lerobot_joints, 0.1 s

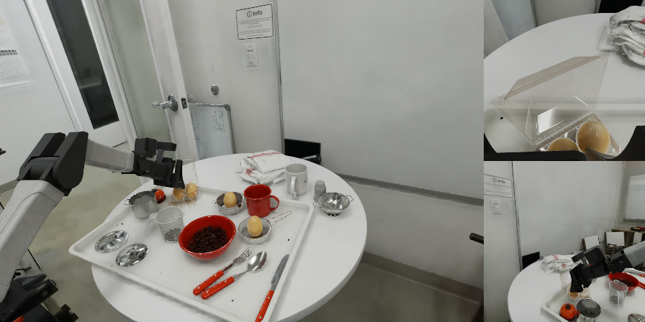R joints 20 153 116 1 11 8, 626 198 70, 81 9 -59, 11 -99 0, 53. Camera 46 -511 560, 74 51 -43, 52 -85 -12
{"j1.pos": 19.8, "j2.pos": 153.2, "j3.pos": 116.2, "j4.pos": 0.5, "j5.pos": 10.9, "j6.pos": 7.9, "grip.pos": 72}

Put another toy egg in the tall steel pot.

{"j1.pos": 20.0, "j2.pos": 153.3, "j3.pos": 116.0, "j4.pos": 0.3, "j5.pos": 10.8, "j6.pos": 7.9, "grip.pos": 72}
